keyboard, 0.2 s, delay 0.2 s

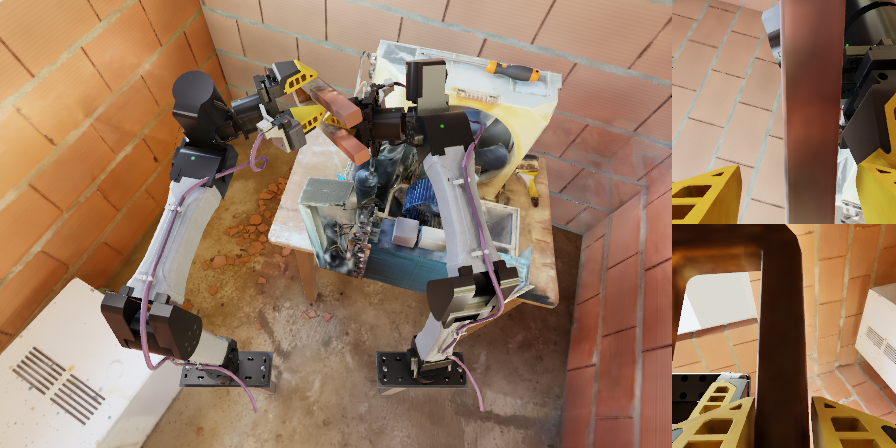R -3 501 475, -93 27 23, 23 95 -19, 23. L -31 420 468, 94 -12 32, 19 96 -21, 53. Camera 916, 1 88 47, 100 -1 0

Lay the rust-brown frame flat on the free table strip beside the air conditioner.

R> x23 L> a1 x1
